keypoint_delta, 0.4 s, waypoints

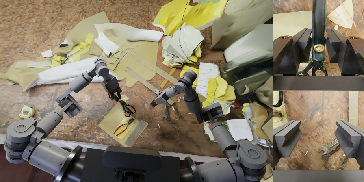R 142 1052 429, -22 95 21, 68 0 73, 51. L -109 1172 489, 25 94 -24, 67 1 74, 21. Camera 1257, 2 91 42, 100 -2 0

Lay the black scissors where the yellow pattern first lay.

R496501500499500496504501502 L282531496494499490507501510
